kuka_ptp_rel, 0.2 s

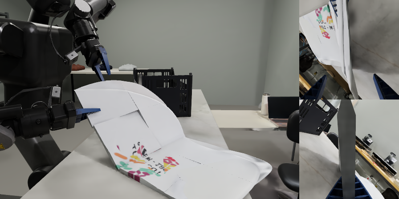R joints -4 -86 64 -124 -64 -55 -154, 312 -175 142, 77 64 5, 45 -60 66, 4. L joints 38 171 89 -130 -91 -56 -74, 307 -62 248, 48 -30 -82, -52 66 -54, 70. Camera 590 -854 337, -14 97 -21, 99 15 0

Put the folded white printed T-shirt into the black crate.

R: GRIP(0.0)
L: PTP_REL {A1 0.70, A2 1.57, A3 -1.37, A4 -0.23, A5 -4.60, A6 0.51, A7 -3.23}
L: GRIP(64.6)
